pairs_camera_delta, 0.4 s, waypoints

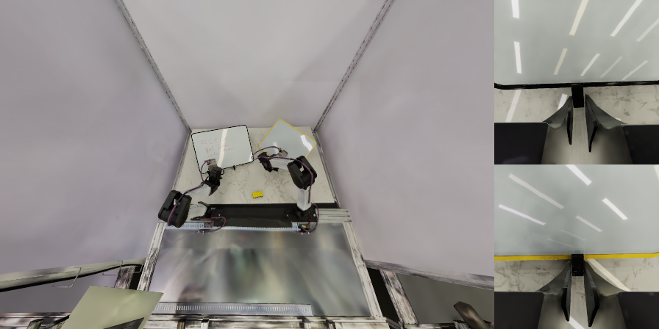R 242 7 1057, 65 -17 74, 66 60 -45, 13. L -233 67 1021, -24 -42 87, 96 -25 15, 14. Camera 949, -2 -50 -86

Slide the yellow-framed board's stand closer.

R: position x=-2 y=-18 z=+3 rotation rx=+3.8 ry=+0.0 rz=+0.7 grip=-13 | L: position x=+6 y=+3 z=+3 rotation rx=-0.5 ry=+2.0 rz=+1.2 grip=-14
